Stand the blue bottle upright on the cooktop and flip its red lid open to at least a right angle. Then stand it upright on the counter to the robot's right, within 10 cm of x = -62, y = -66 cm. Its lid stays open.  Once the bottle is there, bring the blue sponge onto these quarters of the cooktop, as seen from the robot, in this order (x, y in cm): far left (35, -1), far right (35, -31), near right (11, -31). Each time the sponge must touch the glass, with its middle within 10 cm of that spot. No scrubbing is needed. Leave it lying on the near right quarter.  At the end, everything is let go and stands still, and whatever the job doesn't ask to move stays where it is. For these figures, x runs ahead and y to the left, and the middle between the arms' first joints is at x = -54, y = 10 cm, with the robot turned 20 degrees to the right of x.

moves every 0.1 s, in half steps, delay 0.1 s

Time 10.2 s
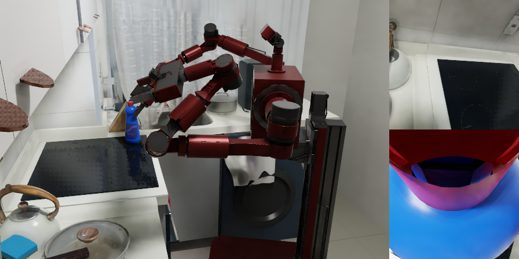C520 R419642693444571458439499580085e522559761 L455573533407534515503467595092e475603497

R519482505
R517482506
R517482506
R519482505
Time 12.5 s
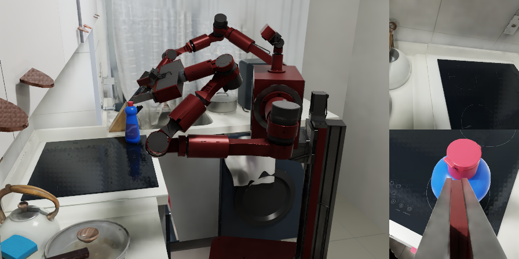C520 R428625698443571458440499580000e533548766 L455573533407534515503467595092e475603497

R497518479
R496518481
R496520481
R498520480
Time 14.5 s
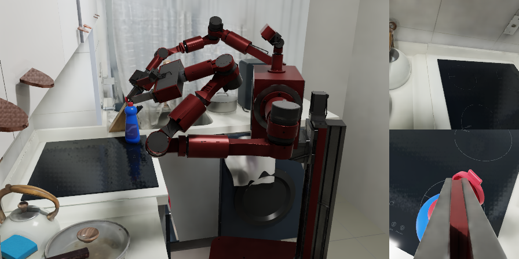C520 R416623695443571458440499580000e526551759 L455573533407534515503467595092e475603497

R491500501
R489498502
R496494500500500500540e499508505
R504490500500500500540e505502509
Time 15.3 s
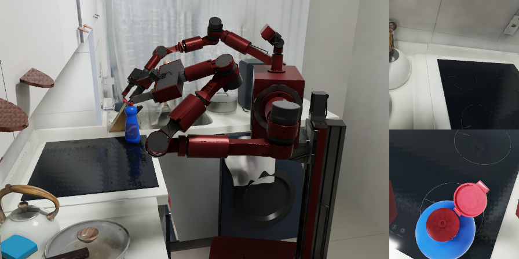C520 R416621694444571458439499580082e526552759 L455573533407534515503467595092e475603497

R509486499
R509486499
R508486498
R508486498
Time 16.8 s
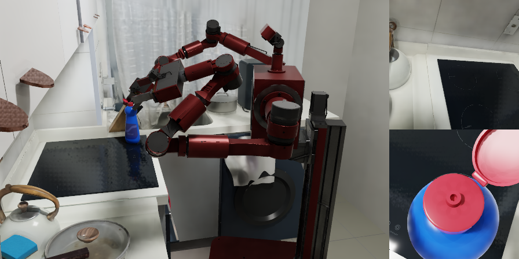C520 R417633693443570458440499580092e524555760 L455573533407534515503467595092e475603497

R500512500
hold
hold
hold
R499500498501500502460
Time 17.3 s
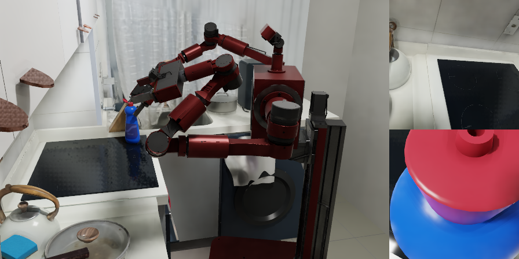C520 R418641692444571458440500580092e522558759 L455573533407534515503467595092e475603497

R500500500500500500460
R500500500500500500460
R500500500500500500460
R502500499500500500460
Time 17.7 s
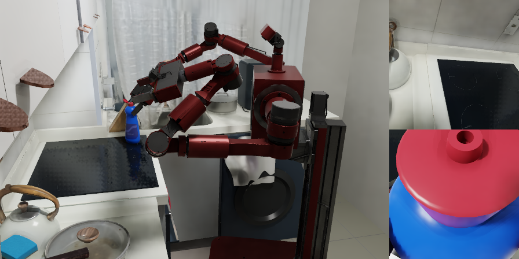C520 R418641692444571458440499580056e522558759 L455573533407534515503467595092e475603497

R500500500500500500460
R500500500500500500460
R500488500
R500476500
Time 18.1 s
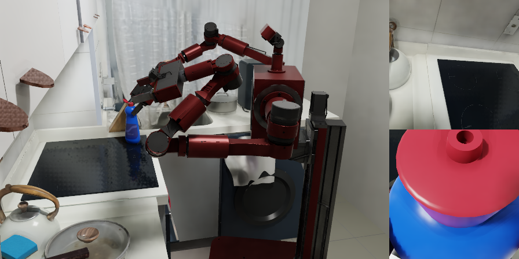C520 R418641692444571458439499580056e522558759 L455573533407534515503467595092e475603497

R500470500
R498470501
R497482499
R499494498
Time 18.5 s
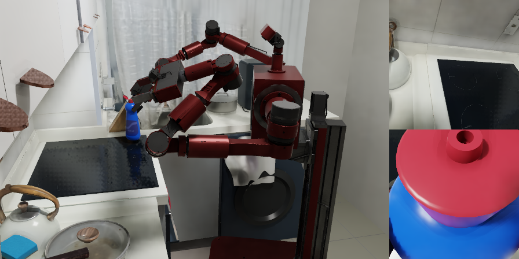C520 R418636692444571458439499579056e523555759 L455573533407534515503467595092e475603497

hold
hold
R503496505e504500507
R507490519e513498518
R515480540e525496534
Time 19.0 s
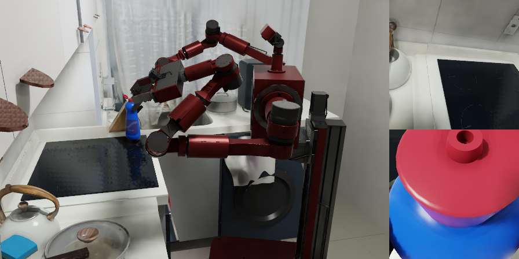C520 R419635693444571458439499579056e525555760 L455573533407534515503467595092e475603497

R526470559499502498490e539496549
R536462576e553496562
R545452592499502498490e568496571
R556446606e582502579
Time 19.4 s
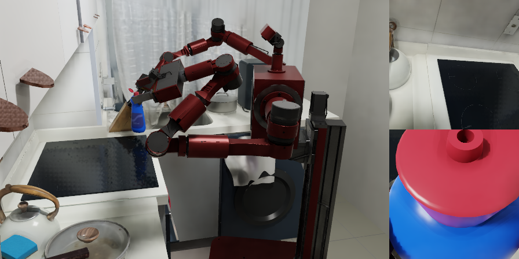C520 R424630703445572458440500580056e531554769 L455573533407534515503467595092e475603497

R569442615e597508584
R581438620e610516586
R594438626498504501490e623526585
R605440629499504503490e634538581
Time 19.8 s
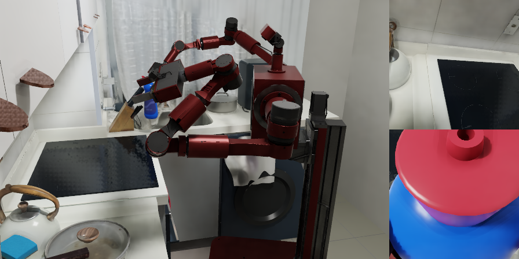C520 R441617730445572458440501580056e554557788 L455573533407534515503467595092e475603497

R616444629500504504490e642552574
R628452629501506506490e649564562
R636464626501508506490e652578552
R642476620502508508490e648592537
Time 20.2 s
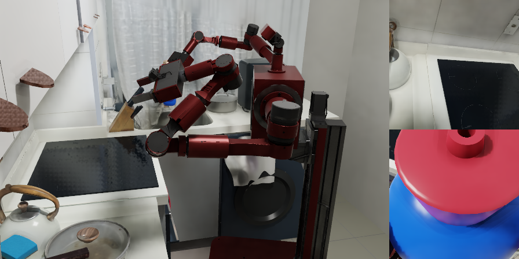C520 R466607757442571461443498582056e584568802 L455573533407534515503467595092e475603497

R646490616504510507490e643604522
R650502606504512507490e637614507
R649518597503514505490e628622491
R647532587500516504490e615626478
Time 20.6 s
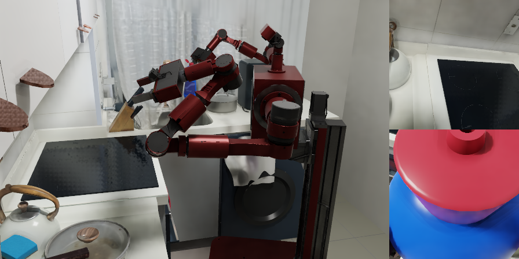C520 R497606780436570468449493586056e613590806 L455573533407534515503467595092e475603497

R643546575499518503490e602630465
R635554562499518503490e584630454
R628562547498520501490e572626445
R618566534497520499490e557618440
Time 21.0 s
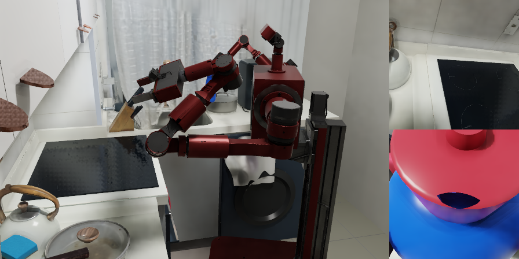C520 R527616795432570477461492592056e633616799 L455573533407534515503467595092e475603497

R605568524496518498490e545608438
R592568513495516499490e533596438
R579564504495514499490e525586441
R566556498493514497490e516570449
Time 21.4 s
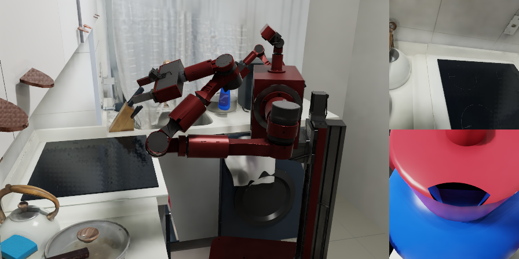C520 R546629799431570483471495596056e642636788 L455573533407534515503467595092e475603497

R551546495493510497490e509554457
R535534496496506498490e505538469
R519518496e503522482
R506506499e502508492
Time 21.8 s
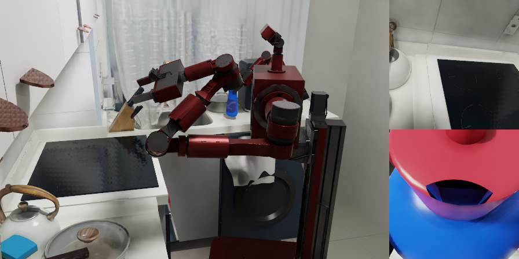C520 R558639798431571485478500598056e644648779 L455573533407534515503467595092e475603497

hold
hold
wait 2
R500510500
R500520500
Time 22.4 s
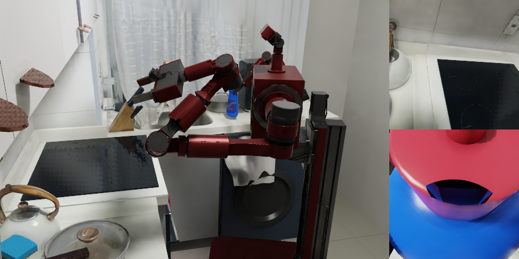C520 R558640798431571485479500598056e644649778 L455573533407534515503467595092e475603497

R500520500
R500516500
R500510500500502500529
R500504500498502501529
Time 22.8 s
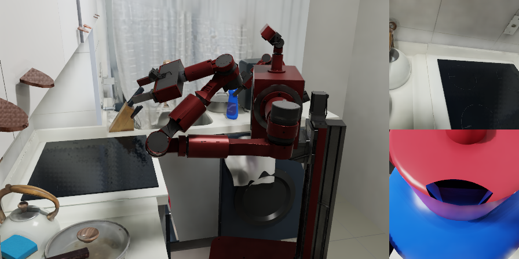C520 R558643798431571485478500598056e645651776 L455573533407534515503467595092e475603497

R499500498500500500519
hold
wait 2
R504490500500500500508
R507478500500500500508
